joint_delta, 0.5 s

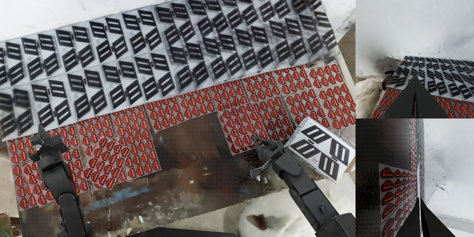R joints -31 48 60 -81 33 -6 -14, 500 -207 79, 69 68 -27, 25 12 96, 1. L joints 8 -16 21 113 6 11 -46, 436 463 259, 85 49 -18, 50 -87 0, 0. Camera 178 34 1373, 28 2 -96, 8 -100 0

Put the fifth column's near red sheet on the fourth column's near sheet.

R502477502547509474482499
